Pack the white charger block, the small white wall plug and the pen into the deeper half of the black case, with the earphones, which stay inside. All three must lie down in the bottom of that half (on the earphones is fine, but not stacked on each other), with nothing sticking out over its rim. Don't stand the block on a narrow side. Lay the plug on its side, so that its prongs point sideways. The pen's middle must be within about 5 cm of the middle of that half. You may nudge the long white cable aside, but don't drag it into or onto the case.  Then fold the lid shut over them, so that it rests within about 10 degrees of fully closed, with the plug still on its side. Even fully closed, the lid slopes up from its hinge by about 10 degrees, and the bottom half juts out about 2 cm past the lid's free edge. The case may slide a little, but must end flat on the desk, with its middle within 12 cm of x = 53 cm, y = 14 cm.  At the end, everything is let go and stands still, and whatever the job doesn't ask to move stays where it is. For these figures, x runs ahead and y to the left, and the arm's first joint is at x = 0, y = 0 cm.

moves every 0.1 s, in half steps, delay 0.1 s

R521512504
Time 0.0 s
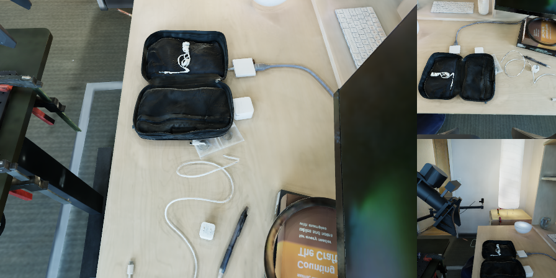C563 R438562326573568504506499400073

R543526506499498502500
R578548511501496503500
R605572513500496507500
R619584517499494506500
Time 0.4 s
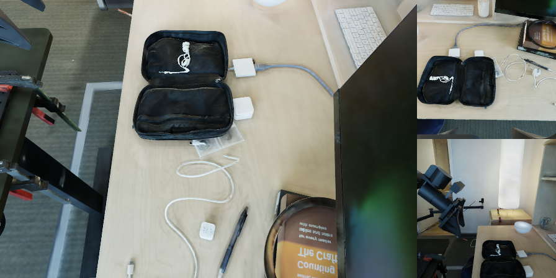C563 R446567327573568504506499400073

R622580519500492504500
R621568521500492500494
R622562524499490497494
R619564525501490498500
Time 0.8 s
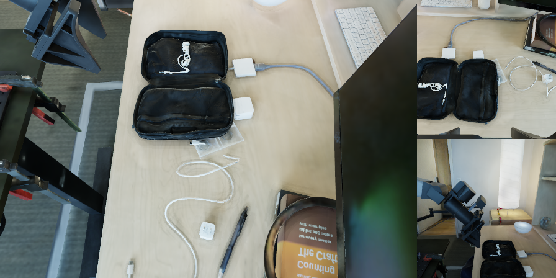C563 R464579328571571504507499400062

R613572526500488500500
R608580527501488503500
R604586527500488504500
R601588527501490506500
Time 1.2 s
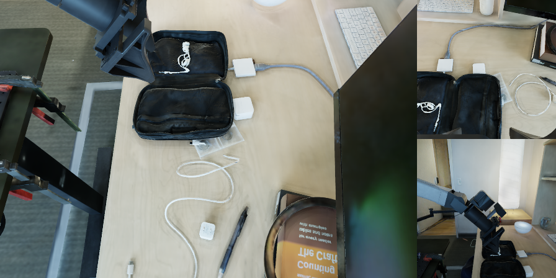C563 R482588330571570506509499400067

R596590527501490506500
R591592528500490507500
R584596528500490507500
R576600529499490509500
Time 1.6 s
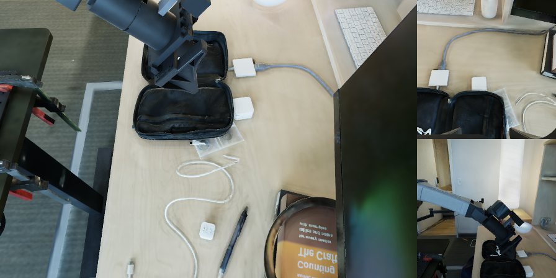C563 R500597332572569507511499401067

R567604528500490512500
R558604529499490513500
R542606526499490516500
R516602524499490521500
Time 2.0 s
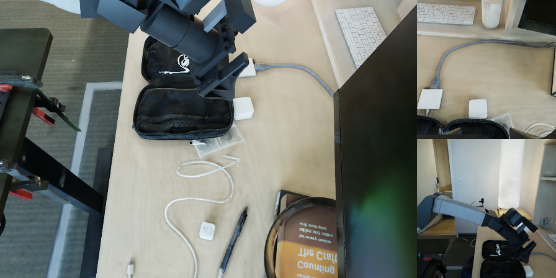C563 R515604334575566508512499401067

R498596522500490523500
R481584519499492525500
R473574516497492524500
R469570516498494522500
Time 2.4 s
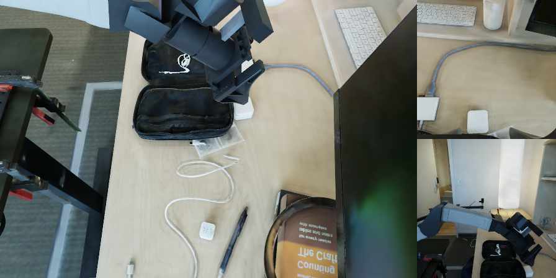C563 R519607335574566509513499401067

R469570516498494522500
R469572516498494522500
R469570516498494522500
R471566513499494521500
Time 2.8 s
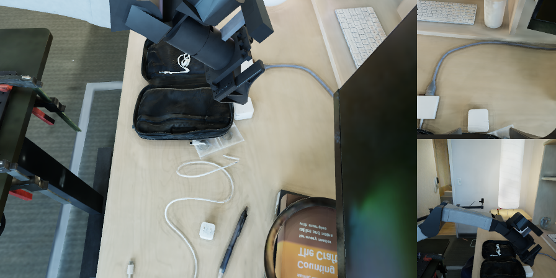C563 R518610335572568509514499401067

R476550509499496516500
R487522502500498507500
R498498499
R506488499
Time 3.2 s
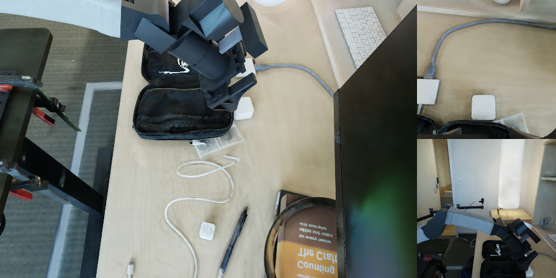C563 R514617337566574510516500401067

R506488499
R506488499
R506490499
R506490499
R506490499
R506490499
R506488499
R506486499
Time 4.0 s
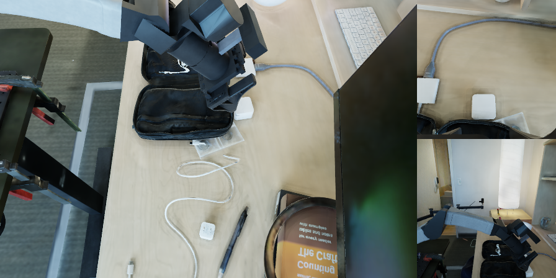C563 R514618337566575510516500401067

R507484497
R507482497
R506480499
R506482499
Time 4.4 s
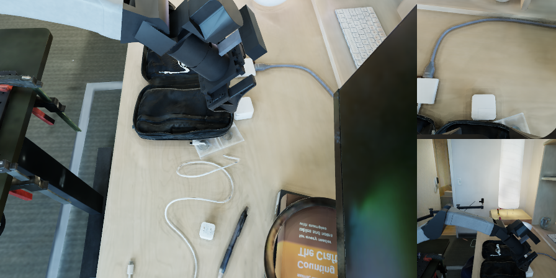C563 R514618337566574510516500401067

R504484498
R504484498
R523498505502498489500
R544512513503498480500
R558540517503496476500
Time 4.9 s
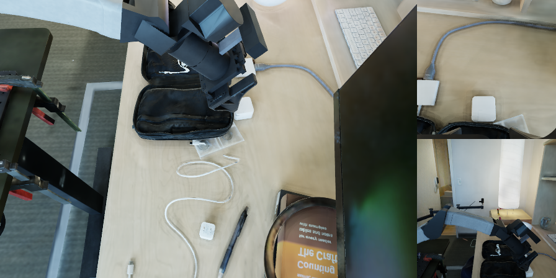C563 R516617337569571511516500401067

R562572517504496479500
R549602516503496488500
R529632514
R505630510499498509496
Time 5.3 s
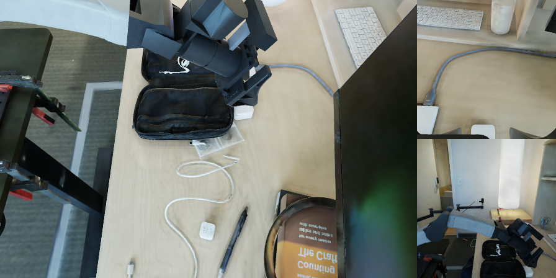C563 R526617339579560513517499401067

R497606508499498509500
R497576508499498506495
R502556508
R499558509
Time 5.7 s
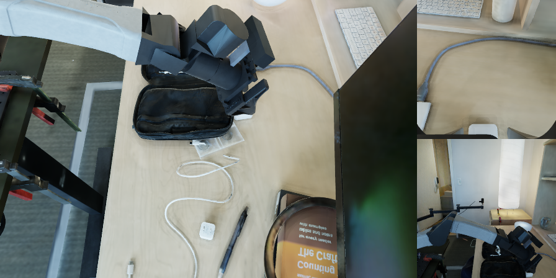C563 R526623339578561513517499401061

R496560507499498506500
R495560508500498507500
R495560508500498507500
R493558507499498509495
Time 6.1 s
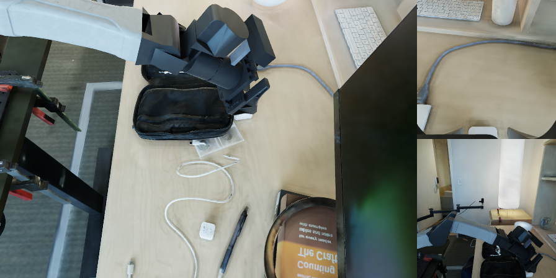C563 R526623339579560513517499401061

R490554505499498509495
R488540504499498509495
R490520505499500506500
R492514505500500504460
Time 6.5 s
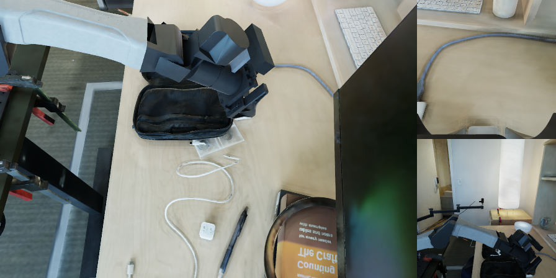C563 R526628339577562513517500402054

R492514505500500504460
R492514502500500504460
R492516502499500506460
R492516502499500506460
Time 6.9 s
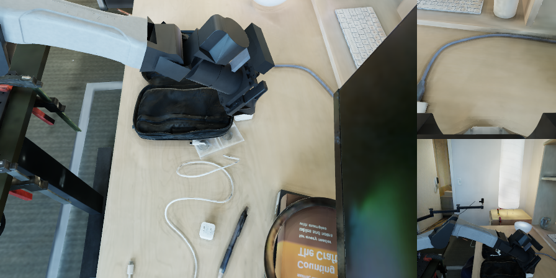C563 R526628339577562514518500402041

R492514502500500504460
R493496500
R496478500499500502490
R497446501501500498490
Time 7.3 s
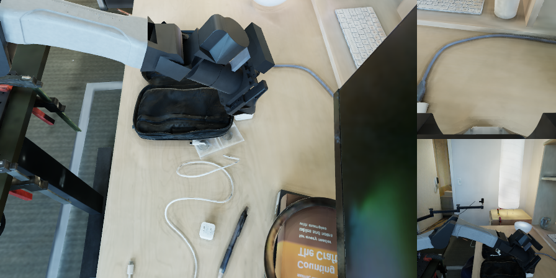C563 R526628340577562514518500402041

R500414500501500494490
R500388500501500491490
R500364500502500489490
R504352500501500487490
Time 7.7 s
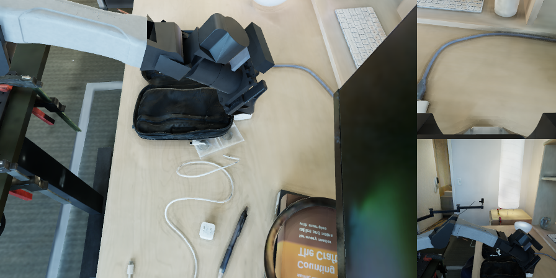C563 R525627340576563514518500402041

R506348501502500485490
R509366501502500485490
R509386501502500485490
R509402501501500487490
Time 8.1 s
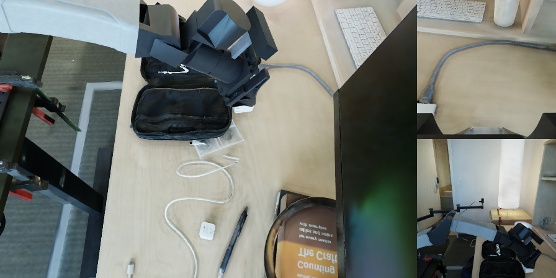C563 R525619340577562514518500402041

R506408501503500488490
R507408500503500488490
R509408501501500487490
R509410501502500485490
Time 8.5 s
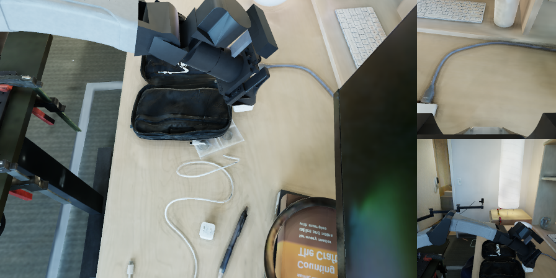C563 R525618340577563514518500402041

R511420502501500487490
R509444501502500489490
R503482499
R500516500
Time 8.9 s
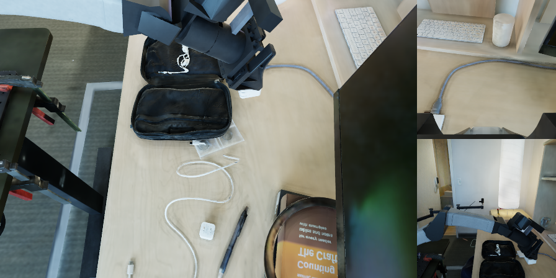C563 R527604340582556514518499402041

R498530499
R498530499
R498528499
R498528499
R498528499
R498526499
R501524498
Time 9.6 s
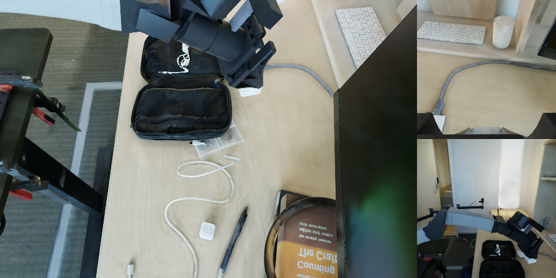C563 R526605340581557514518499402041

R503516499
R503514499
R503514499
R501514498
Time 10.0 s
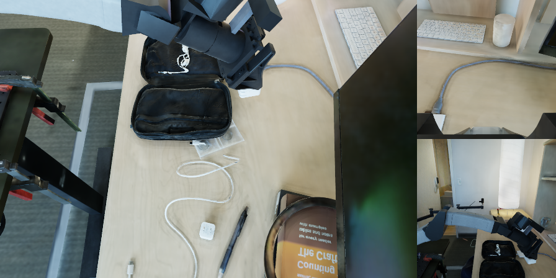C563 R526606340581557514518499402041

R501510498
hold
hold
R490490520500502500490
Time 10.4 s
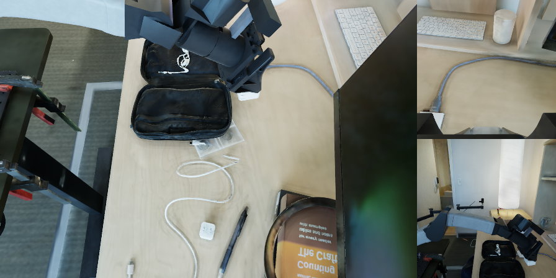C563 R526608340580558514518499402041

R479484541
R456476579500506504490
R438452615500508504490
R435402639500510496490
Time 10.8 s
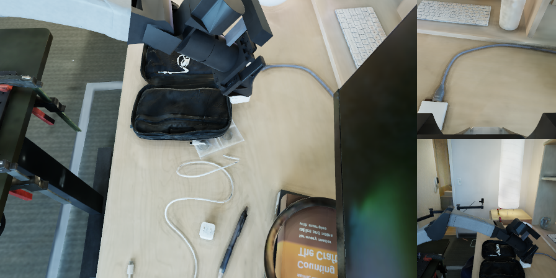C563 R520620348574566514519500402041

R436362644502514489490
R438358633503518488490
R435374615501522491490
R436440580498524499490
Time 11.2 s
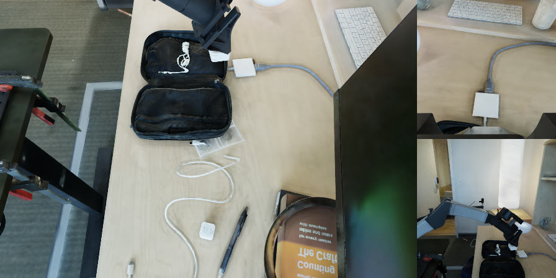C563 R511608377577562516520500402041

R439498552497524505490
R457544513496522507490
R474564489498518503490
R497566479499516497490
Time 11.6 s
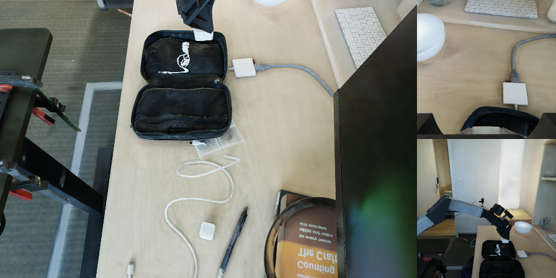C563 R501616387574566512517499401041

R511568479501514491490
R518558483502512489490
R515558483501512494490
R511536483500510496490
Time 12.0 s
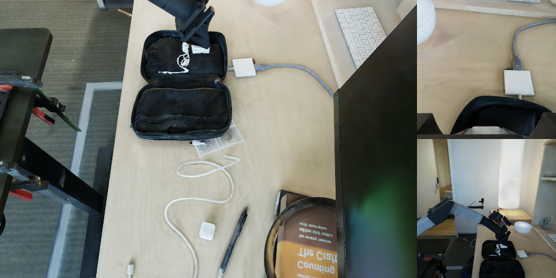C563 R501627386575565511515499401041

R511516483500510496490
R504516479498510499490
R499516478497510501490
R498516477496510502490
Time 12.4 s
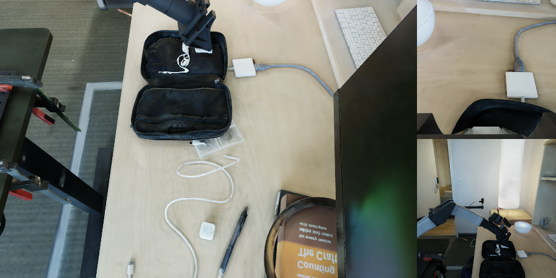C563 R503626387577562512515500401041

R496518476496510502490
R495516478497508505520
R496516481497506505520
R492516483496504507519
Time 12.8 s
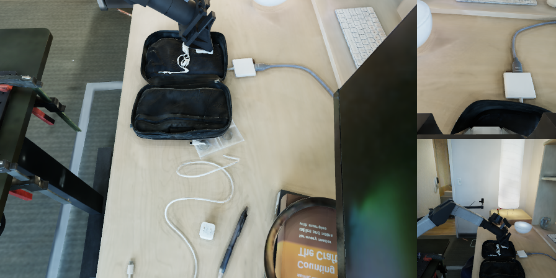C563 R503627386578561510512500401056

R492514486497502505500
R492510495
R492504502
R495498504
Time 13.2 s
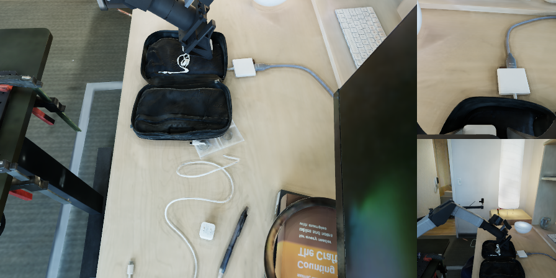C563 R503629384578563507510499401059

R495498504
R497498505
R497496505
R499496506
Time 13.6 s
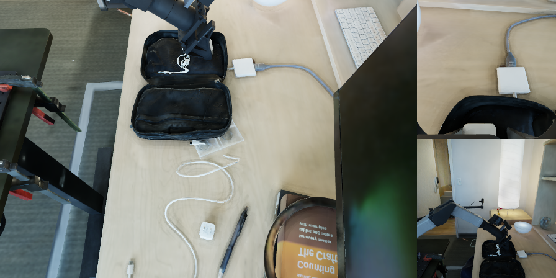C563 R502629383577563507510499401059

R500494504
R502494504
R502494504
R502494504
R502494504
R502494504
R502494504
R502494504
R503494502
R503494502
R503470502
R502446504
R501402494
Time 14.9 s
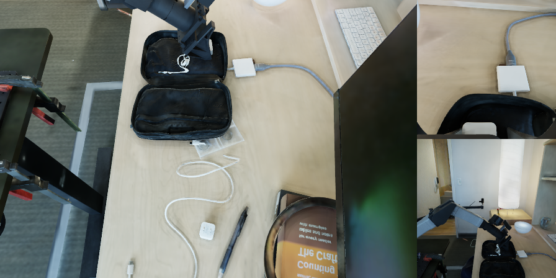C563 R501630383576565507510498401059

R506354490
R505334458505494489500
R509324428510490480500
R506346384511484474500
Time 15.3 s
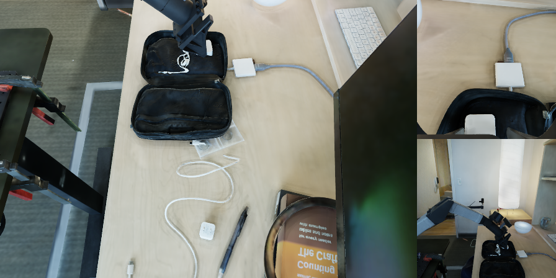C563 R498619380573568509513498401059

R505384355510482473500
R504416349508478472500
R502428360507474469500
R500420375509468466500
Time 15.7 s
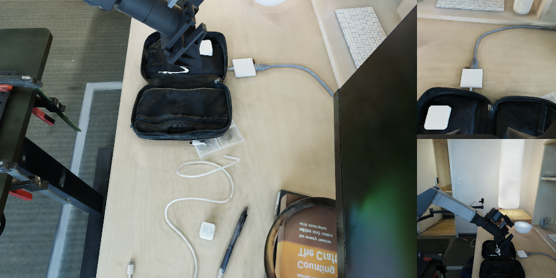C563 R495611352574566513516502401059

R503404382510466461500
R508390380509464459500
R507386375509464456500
R502394372505464458500
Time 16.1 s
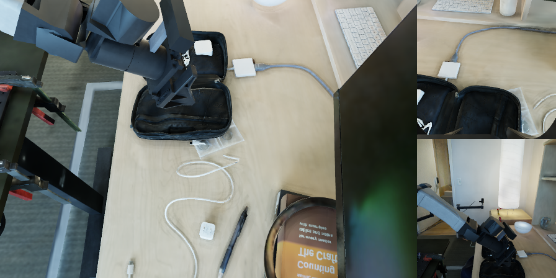C563 R493606328577559525526507404059

R494406374504464460500
R488414375502464463500
R484418377502464466500
R486420376501464468500
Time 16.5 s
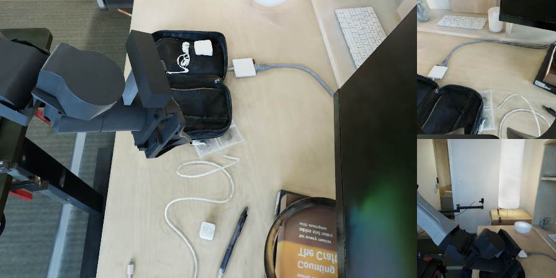C563 R490599304580549536536508407059

R488424372501464468500
R486454371501466472500
R475496374503466483500
R468530386505468492500
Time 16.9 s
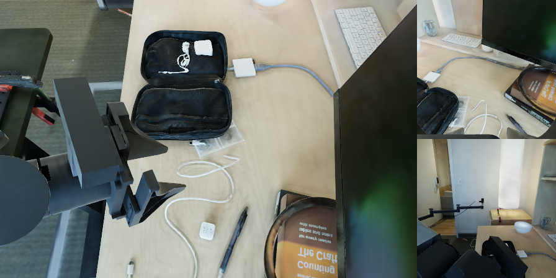C563 R489587278582535544547500412059

R466540396506470494500
R471540418506474494500
R478536437506476494500
R486548463505478496500
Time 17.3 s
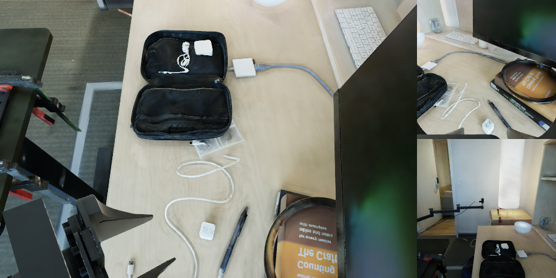C563 R486593259579532553555501417059

R492562479505480496500
R501584503503482499500
R509596515502484501500
R512588522502486501500
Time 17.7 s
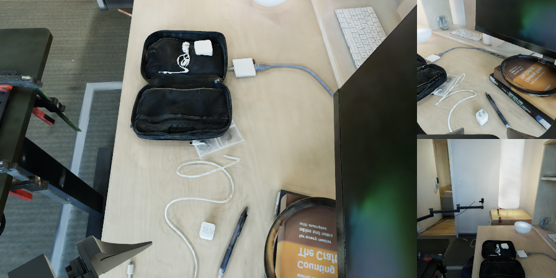C563 R486604255575531559562502421059

R515570521498488499500
R516536519498492496500
R516510517494494494500
R515496510495494492500
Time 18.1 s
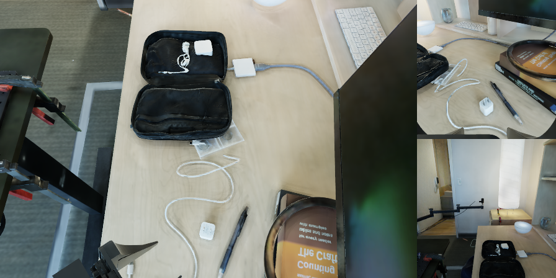C563 R486613257572531562564505423059

R511496505495496492500
R511494502495496492500
R510498504494496494500
R510498504496498495500
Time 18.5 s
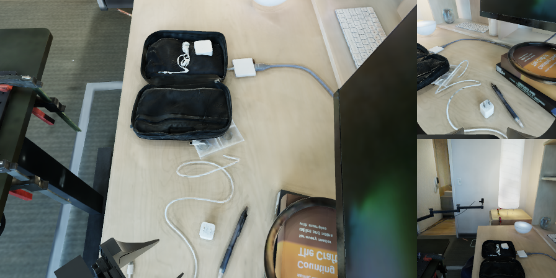C563 R487613258572531562565504424059

R508500503
R506500501
R506500499
R504500498
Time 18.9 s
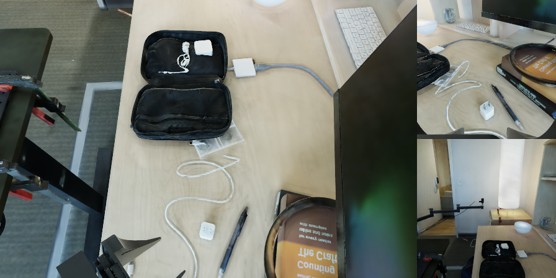C563 R488613258571531563565503424059

R502502497
hold
hold
R497504501
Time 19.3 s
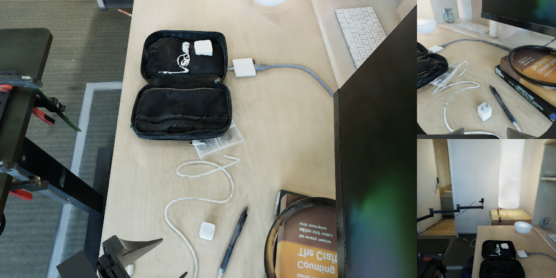C563 R488612258572530562565500424059

R496504502
R496504502
R496504502
hold
